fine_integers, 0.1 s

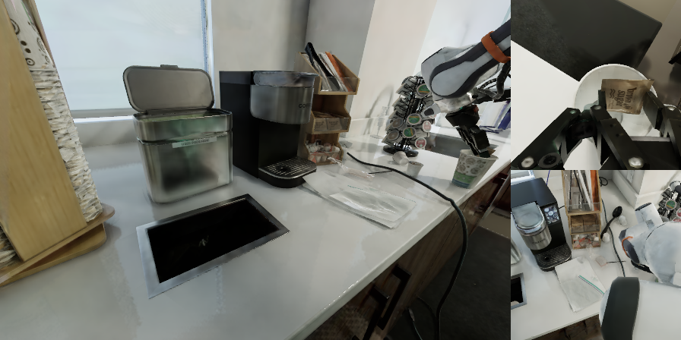R 363 -444 119, -53 -28 -80, -50 87 2, 44. Camera 265 495 316, 74 -52 -42, -56 -83 4
36347,-44416,11919,6531,-24173,1862,4404

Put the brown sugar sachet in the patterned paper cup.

36723,-45206,11310,6411,-24071,2186,3345
